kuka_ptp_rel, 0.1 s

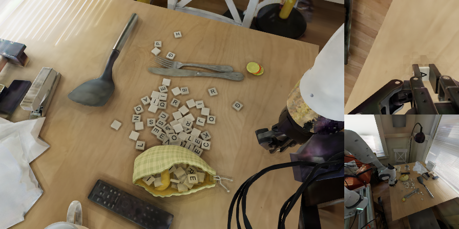R joints 26 14 -20 -151 16 162 69, 415 21 38, -3 0 -100, 98 22 -3, 17. Camera 620 214 539, 4 -45 -89, -100 -7 -1

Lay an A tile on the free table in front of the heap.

PTP_REL {A1 0.21, A2 0.29, A3 0.31, A4 -0.26, A5 1.10, A6 0.55, A7 1.25}
GRIP(0.0)
